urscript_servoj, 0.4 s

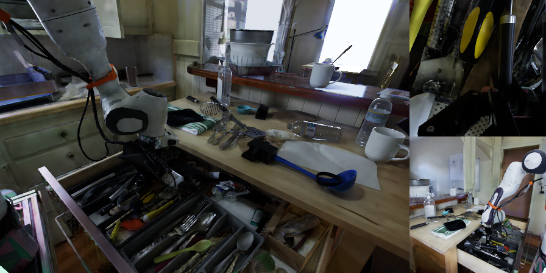R joints 8 13 -3 -149 19 157 -44, 404 43 -133, -10 11 -99, -50 86 14, 13. Camera 163 -533 367, 59 67 -46, 76 -65 3
servoj([0.1425, 0.2315, -0.0488, -2.6078, 0.3400, 2.7420, -0.7663])
rq_move(215)

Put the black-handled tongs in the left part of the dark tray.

servoj([0.1482, 0.0820, -0.0564, -2.7119, 0.3145, 2.6875, -0.7394])
rq_move(254)
